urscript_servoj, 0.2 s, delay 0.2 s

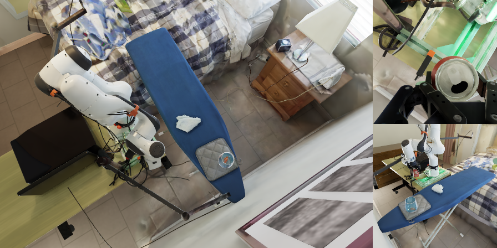R joints -57 -27 -28 -162 -24 116 -8, -9 -263 83, -20 30 -93, 84 55 -1, 64. Camera 75 -565 1271, 17 25 -95, 84 -55 0
servoj([-0.9929, -0.4699, -0.4928, -2.8212, -0.4228, 2.0272, -0.1386])
rq_move(66)

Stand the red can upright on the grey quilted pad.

servoj([-0.7911, -0.1863, -0.4241, -2.4935, -0.1765, 1.9387, -0.0975])
rq_move(184)
